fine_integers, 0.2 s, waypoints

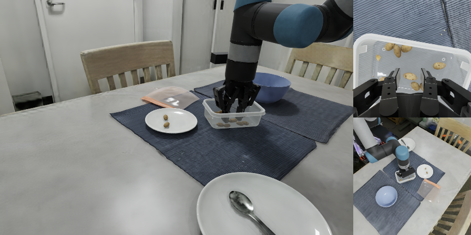R 570 -6 25, -1 0 -100, -33 -94 0, 36. Camera 240 514 319, 65 -61 -46, -66 -75 5
57037,-609,2506,-30957,5310,93,3572

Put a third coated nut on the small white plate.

57001,-596,2504,-30968,5259,100,0
